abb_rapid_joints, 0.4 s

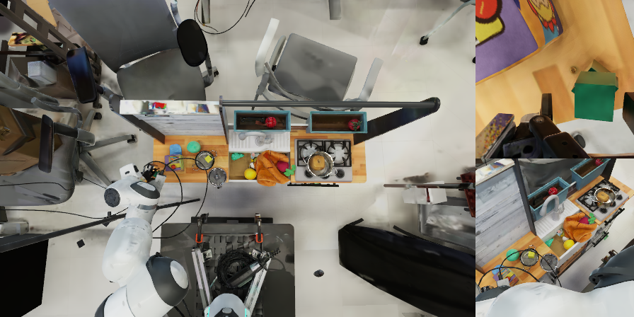R joints 39 58 -4 -96 -35 161 1, 553 391 176, 28 -8 -96, -89 35 -29, 58. Camera 528 -16 1308, 10 0 -99, 4 -100 0
MoveAbsJ [39.3,58.2,-3.7,-95.8,-34.6,160.9,0.7], vmax, fine, tool0;
g_MoveTo 57.9;

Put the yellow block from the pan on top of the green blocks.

MoveAbsJ [38.7,50.8,-3.4,-101.6,-29.4,157.6,8.2], vmax, fine, tool0;
g_MoveTo 42.4;
